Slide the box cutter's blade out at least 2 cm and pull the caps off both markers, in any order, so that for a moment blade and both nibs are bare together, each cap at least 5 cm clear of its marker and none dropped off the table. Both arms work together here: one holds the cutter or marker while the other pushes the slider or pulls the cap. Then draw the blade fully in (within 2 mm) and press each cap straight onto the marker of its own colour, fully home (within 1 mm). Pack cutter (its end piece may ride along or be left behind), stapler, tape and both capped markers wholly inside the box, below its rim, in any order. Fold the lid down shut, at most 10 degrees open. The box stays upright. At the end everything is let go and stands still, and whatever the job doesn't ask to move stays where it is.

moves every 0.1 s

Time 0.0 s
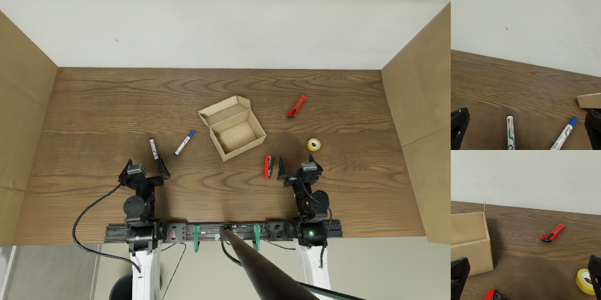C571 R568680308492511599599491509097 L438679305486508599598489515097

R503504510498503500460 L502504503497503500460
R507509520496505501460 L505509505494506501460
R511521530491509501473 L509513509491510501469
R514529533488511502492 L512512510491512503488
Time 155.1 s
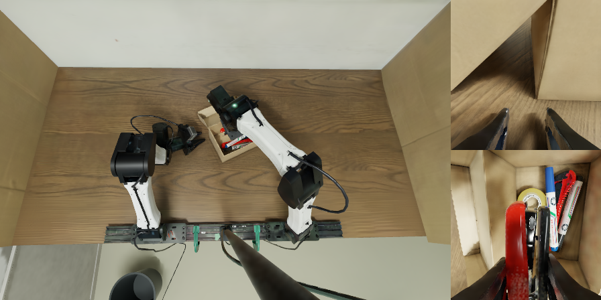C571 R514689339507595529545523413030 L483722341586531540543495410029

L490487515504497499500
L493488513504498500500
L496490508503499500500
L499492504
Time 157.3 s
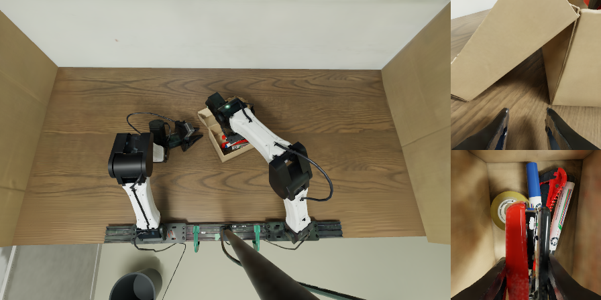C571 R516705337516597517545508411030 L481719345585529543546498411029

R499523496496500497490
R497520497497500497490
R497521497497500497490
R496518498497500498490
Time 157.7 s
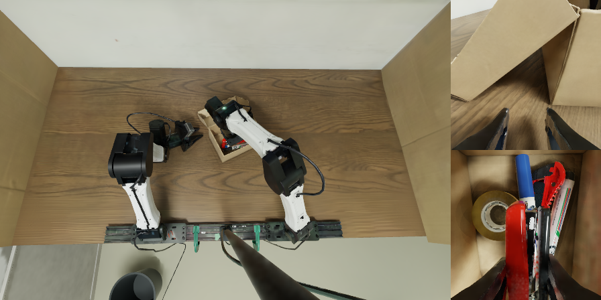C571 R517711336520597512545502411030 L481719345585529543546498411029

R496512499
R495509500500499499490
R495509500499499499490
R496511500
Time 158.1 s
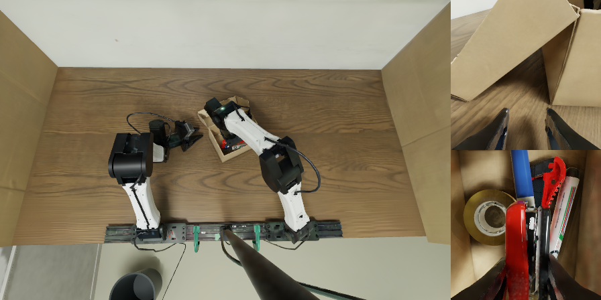C571 R517714336521597510545500411030 L481719345585529543546498411029

R496511500499500499490
R496510499
R496509499
R498509497
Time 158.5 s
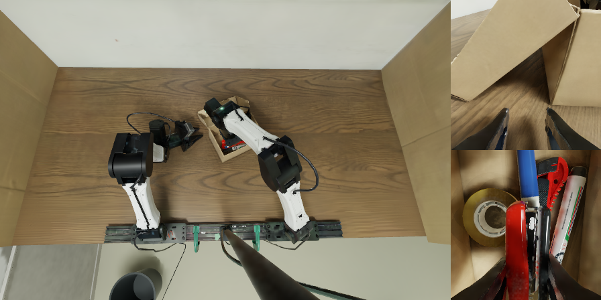C571 R516715337522597510545499411030 L481719345585529543546498411029

R498509497
R498509497
R498509497
R498509497
R499509497
R499509497
R499509497
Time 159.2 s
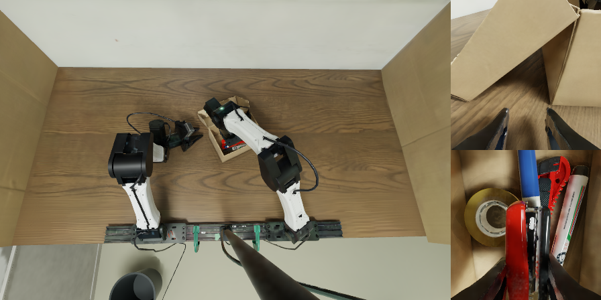C571 R516715337521597510545500411030 L481719345585529543546498411029

R500509496
R500508496498499498490
R500508496498499498490
R500508495498499498490
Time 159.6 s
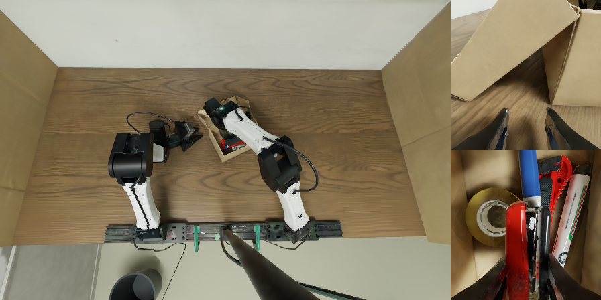C571 R516716337521597511545500411030 L481719345585529543546498411029

R500508496498499498490
R501508495497500498490
R500504498497500499520
R500500500497500499520
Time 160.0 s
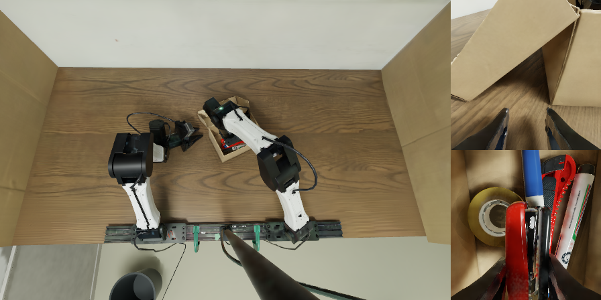C571 R516717338522597510544499410040 L481719345585529543546498411029

R500499499498499499517
R499489501
R497475503504499503500
R497468502505499505500
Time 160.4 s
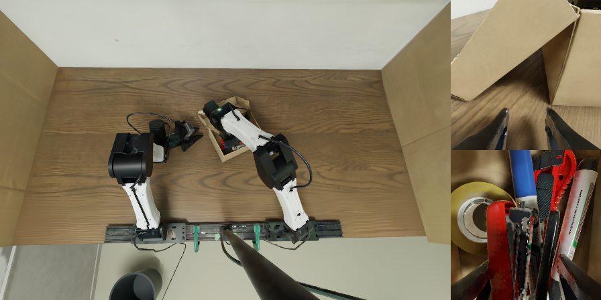C571 R516720337524597508544496410049 L481719345585529543546498411029

R497454501509499507500
R498440500512499509500
R497427500515499511500
R496422502516499513500
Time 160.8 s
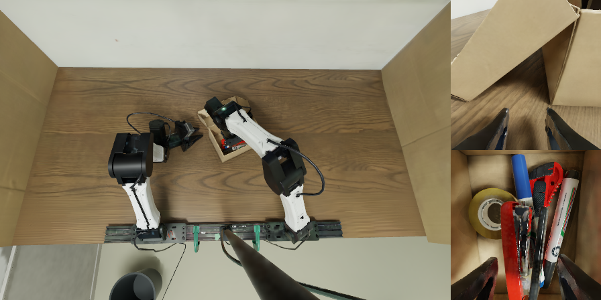C571 R516709337519597515544506411049 L481719345585529543546498411029

R500430502514495509500
R505440501512490505500
R511458500509484499500
R515470501507478494500
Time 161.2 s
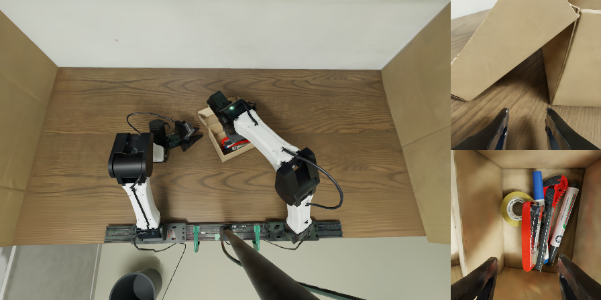C571 R517697338513596526551516415049 L481719345585529543546498411029

R518475502507475491500
R519476502507474490500
R520474503508473490500
R521472504509473490500
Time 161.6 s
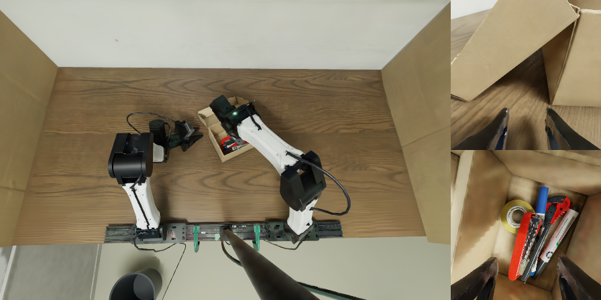C571 R520698338515593533571513431049 L481719345585529543546498411029

R522473504510473490500
R523473504510474489500
R523474503510474489500
R523475504510474490500
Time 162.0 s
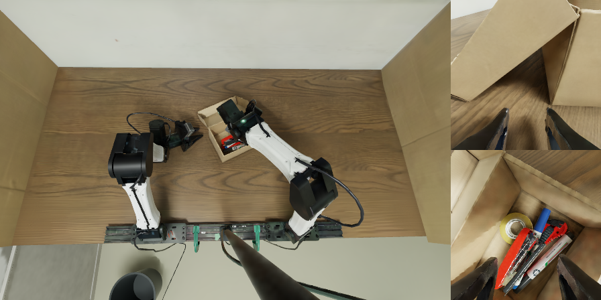C571 R524697340513589544587511452049 L481719345585529543546498411029

R523475503511473490500
R522476502511473490500
R521476501511473490500
R520477501511473491500
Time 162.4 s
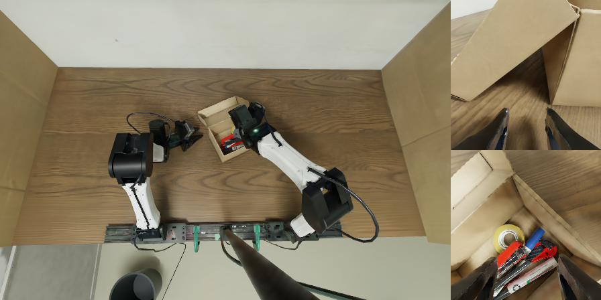C571 R529696341508584554596508473049 L481719345585529543546498411029

R519479501511473492500
R517480500511472493500
R515481499511471494500
R513481498511471495500
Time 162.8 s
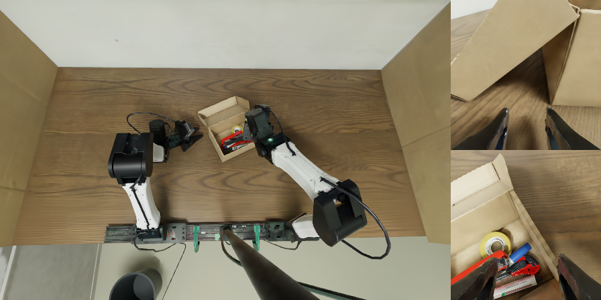C571 R536695344498576565600504499049 L481719345585529543546498411029

R510481498512470496500
R508482498512470496500
R507482497513469497500
R506482497513469498500
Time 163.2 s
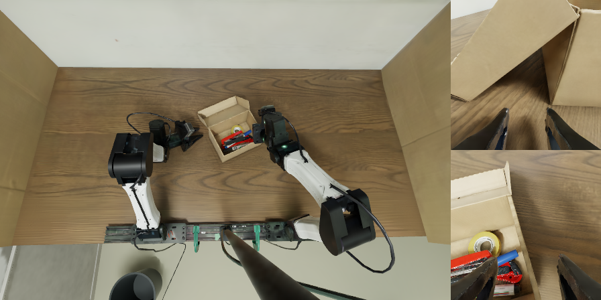C571 R541694345486569571598500519049 L481719345585529543546498411029

R503490496509472499500
R498498495506475500500
R494504494502481500500
R493508494499486500500
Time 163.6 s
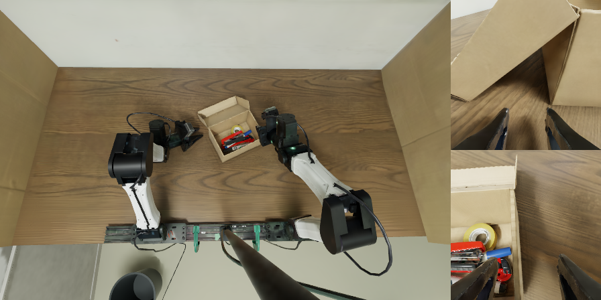C571 R543697345473567569592498539049 L481719345585529543546498411029

R494508495498491500500
R496501497500494501500
R498499498500495501500
R498498498501496501500
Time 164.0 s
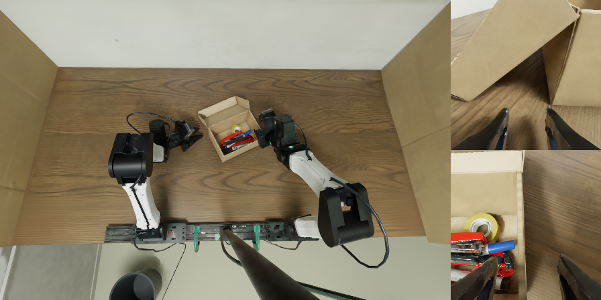C571 R543702344471570565591499542049 L481719345585529543546498411029

R499498498500496501500
R499498498500497501500
R499499498500497501500
R499501498499497501500
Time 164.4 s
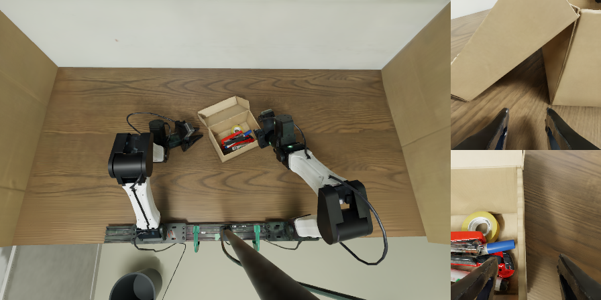C571 R542703344470570564590499543049 L481719345585529543546498411029

R499501498499497501500
R500501497499497501500
R500500496499497500500
R501500496499497500500
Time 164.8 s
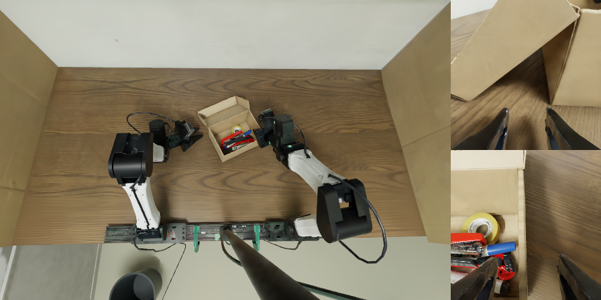C571 R542703345470570565590499543049 L481719345585529543546498411029

R501500496
R501500496
R501500496
R501499496
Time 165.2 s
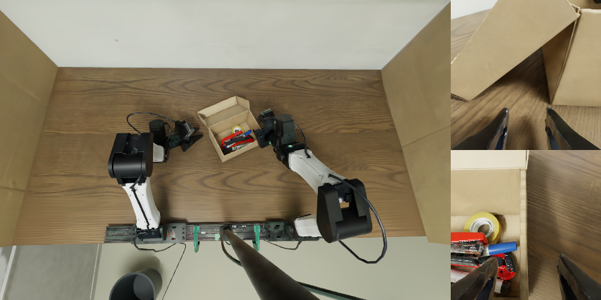C571 R542703345468570564589500545049 L481719345585529543546498411029

R501499497
R501498498
R501498498
R501498499
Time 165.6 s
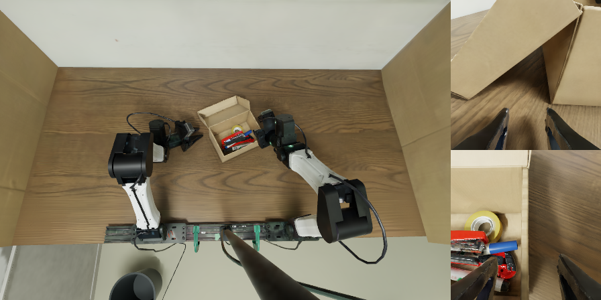C571 R542703344468570563589500546049 L481719345585529543546498411029

R501498500
hold
hold
hold
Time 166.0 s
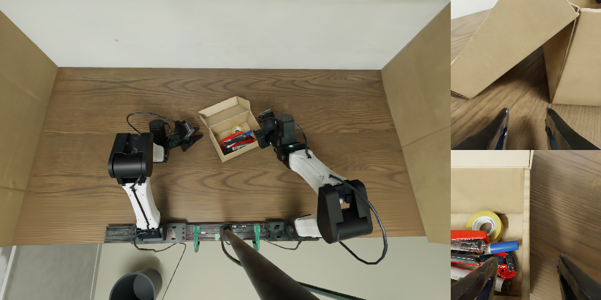C571 R542703344468571563589500546049 L481719345585529543546498411029

hold
hold
hold
hold
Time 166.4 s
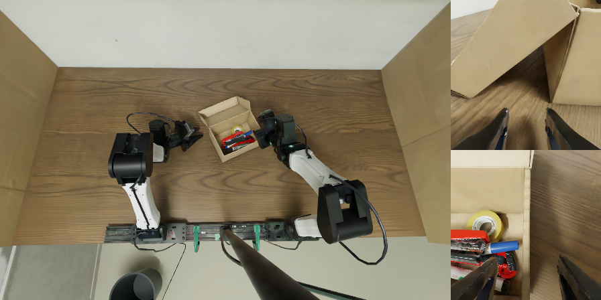C571 R542703344468571563589500546049 L481719345585529543546498411029

R500500500500500501460 L500500500500500500472
R500500500500500501460 L500500500500500500472
R501500500500501500472 L500500500500500500492
R501500501500501500491
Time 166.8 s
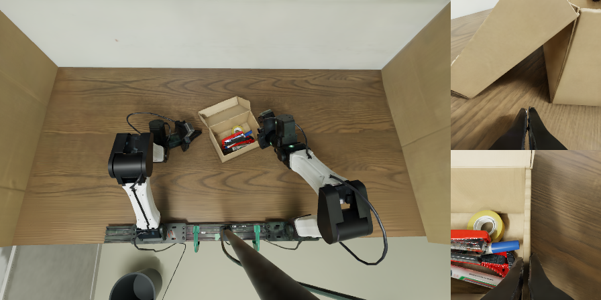C571 R542703344467571562589501546006 L481719345585529543546498411000

R500500500500501500494
R500500500500501500494
R500500500500501500494
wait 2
L505500502
L509500503
L517500506
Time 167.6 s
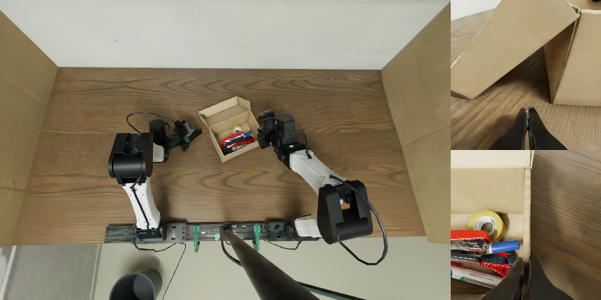C571 R542703344467571563589501546006 L481719345585529543546498411000

L524500510
L529502513
L529503518
L517501527498497500500
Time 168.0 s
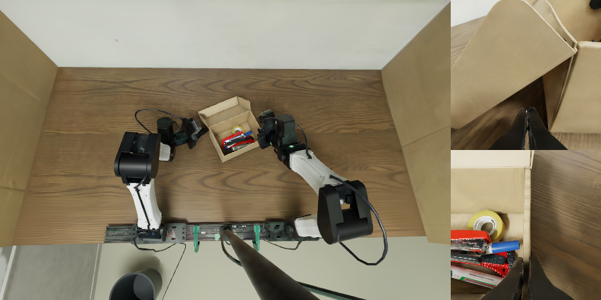C571 R542703344467571563589501546006 L489717348586528542544500410000

L507502532497497500500
L497500535497497500500
L492495536
L489486536
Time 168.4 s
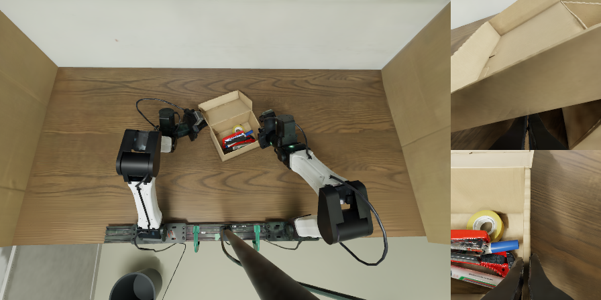C571 R543703344469571563590501543006 L490715355586530542545497411000

L487479535
R498500500 L489473529
R498500500 L492466526504501500500
R497500500 L496457521506501500500
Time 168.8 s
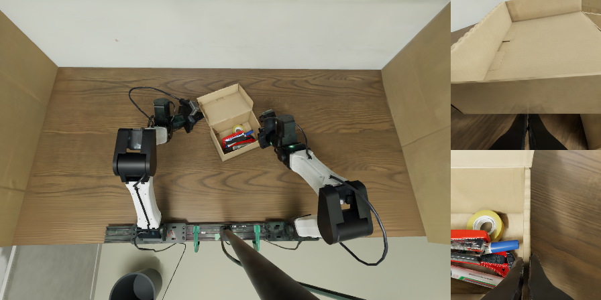C571 R543703344469571563590501543006 L485711363585533542547491412000

R497500500 L498446519508501500500
R498500500 L501440513509502500500
L503439509509502499500
L507442502509502499500
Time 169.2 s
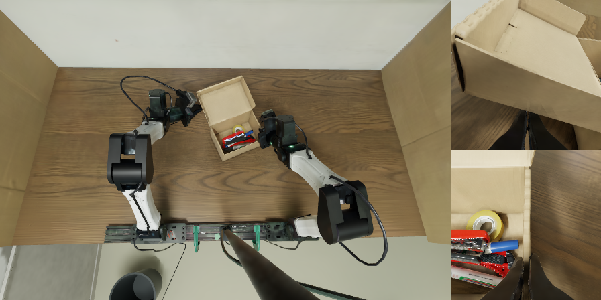C571 R543703344469571563590501543006 L484698364584532543547493412000

L509445497507502499500
L512449491506501499500
L515453487505501499500
L518462480
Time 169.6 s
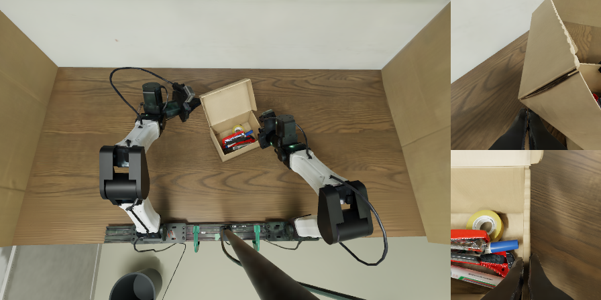C571 R543703344468571563590501544006 L484684363584529545547499412000

L522473474
L522484472
L520490475
L517493479
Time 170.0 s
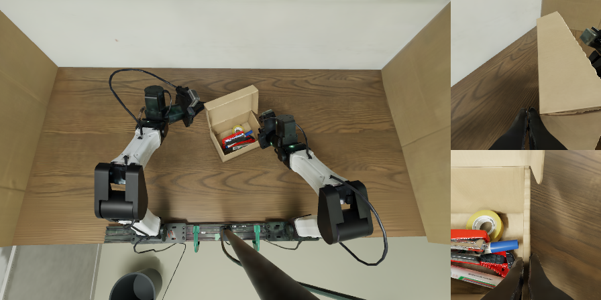C571 R543703344468571563589501545006 L490675353585528544546500411000

L512497488
L511499490
L510502490
L511502489
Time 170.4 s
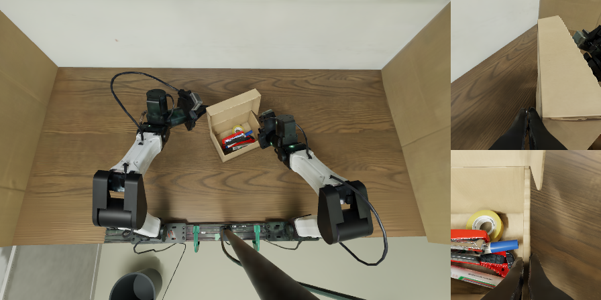C571 R543703344468571563589500545006 L492674349585529544546499411000

L511500491
L510499492
L510499492
L510499492
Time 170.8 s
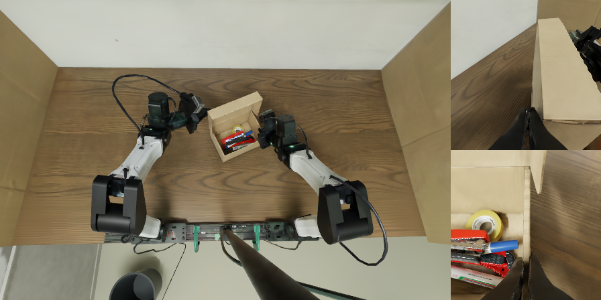C571 R543703344468571563589500545006 L493673347585529544546499411000

L509500494
L507500496
L506501498
L506501499
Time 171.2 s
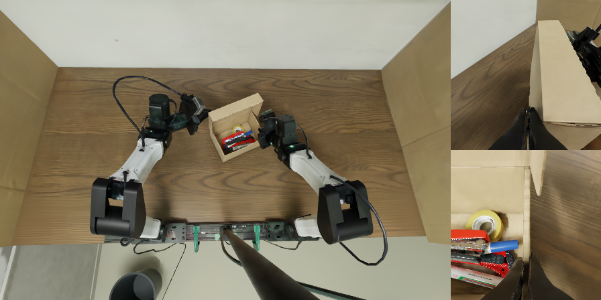C571 R543703344468571563589500545006 L494673345585529544546499411000

L506501499
L506502499
L505501500
L502501500
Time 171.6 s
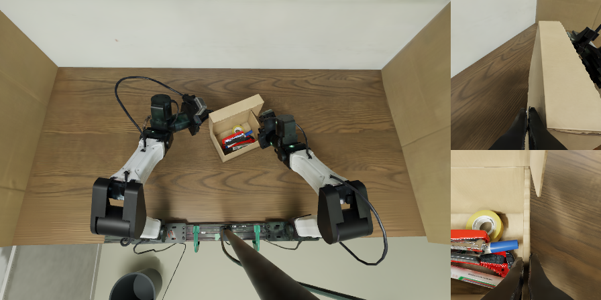C571 R543703344468571563589500545006 L495673345585529544546498411000

hold
hold
R500500500500500500530
R500500500500500500530
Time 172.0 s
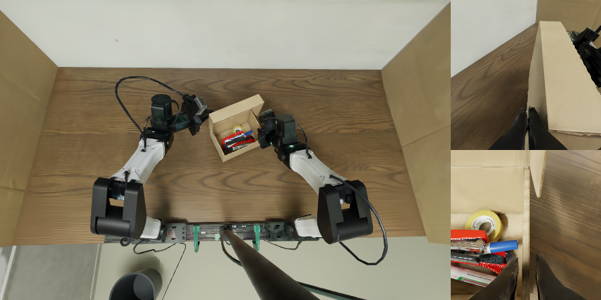C571 R543703344468571563589500545015 L495673345585529544547498412000

R500500500500500500520
hold
R500491499502501501500
R500482499505501502500
R502468495508501502500
R503454491511500503500
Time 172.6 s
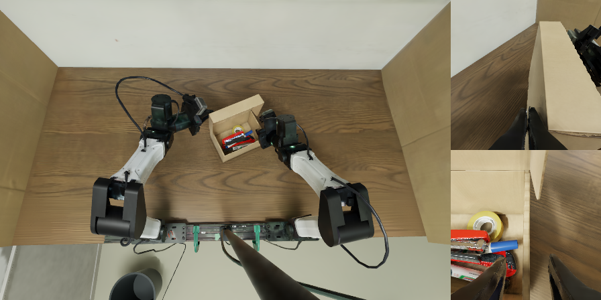C571 R543700343468569565589499545035 L495673345585529544547498412000

R503459493510500503500
R506471482506500502500 L503501496
R511484469500500501500 L505502491
R512486468499500501500 L505501490
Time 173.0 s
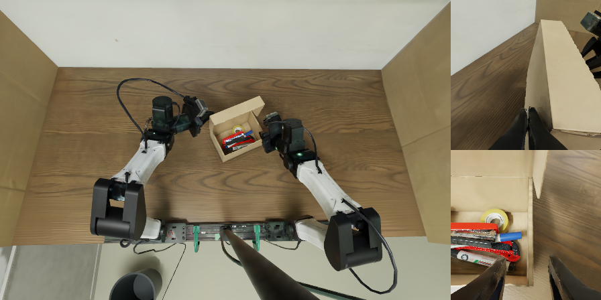C571 R545693336468568566589498545035 L496674344585529544546498411000

R513480469501500501500 L508502485
R513482466500500501500 L510503481
R512485468 L510505480
R511484469501500502500 L510507481
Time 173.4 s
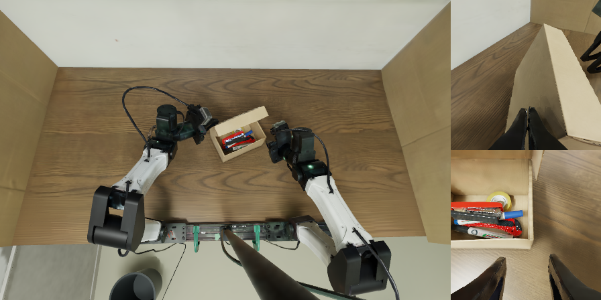C571 R550690325469571564590499544035 L500676337585529543545499411000

R512486465500499501500 L509510482
R511487469500499501500 L508511483
R505488484503499502500 L509516483
R500493494503499502500 L509520482
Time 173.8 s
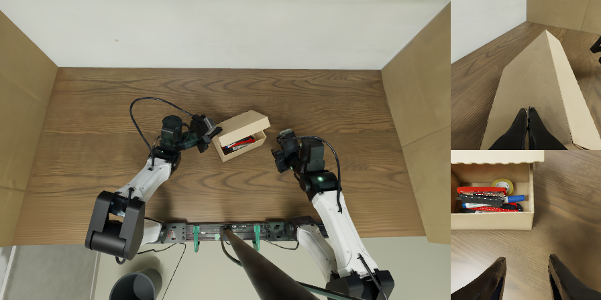C571 R553687317470572562590499545035 L503680330586528543545500411000

R499497497 L509526481
R500497497 L508530482497498501500
R499497497 L506533487497498501500
R500497498 L505538490497498501500
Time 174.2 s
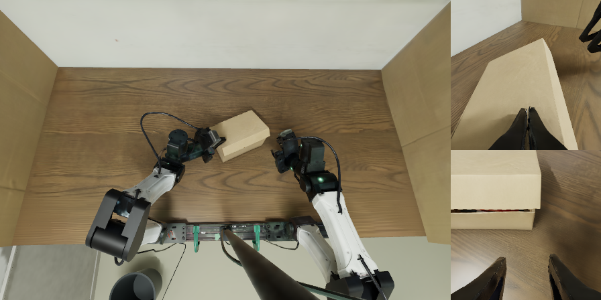C571 R553686317469572562589499545035 L507686324586526543544502410000

R500497498 L502534495495497502500
L500536497493497502500
L500530500496498501500
L500533499496498502500
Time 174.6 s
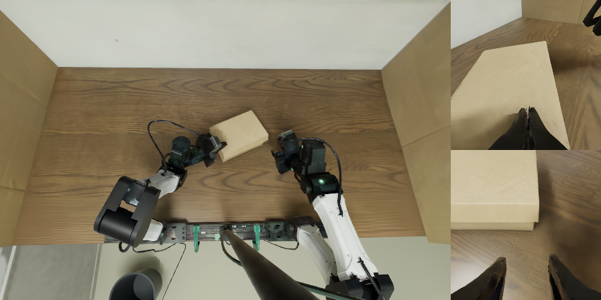C571 R553686316468571563589500545035 L508694322586526544545502411000

L499528498495499502500
L499518500495499502500
L499511502496499501500
L499509502497499501500
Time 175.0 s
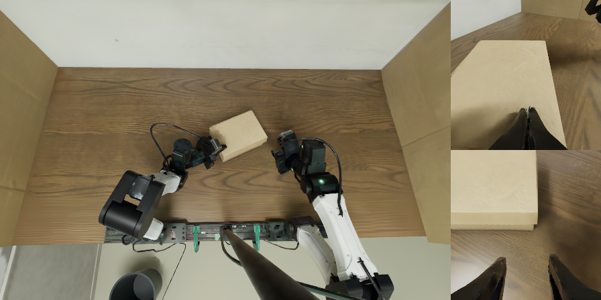C571 R553686316468571563589500545035 L508697321586528544545501411000

L499510502497499501500
L499505502498499500500
L499498502500499500500
L499494502501499500500
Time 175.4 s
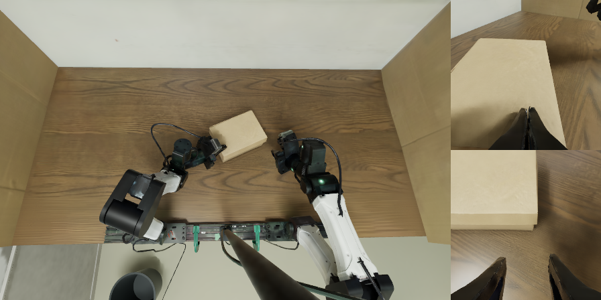C571 R553686316468571563589500545035 L508698321586528543545500411000

L499491502502499499500
L499488502503499499500
L500486502504499499500
L500484501505499498500
L499486501504499499500
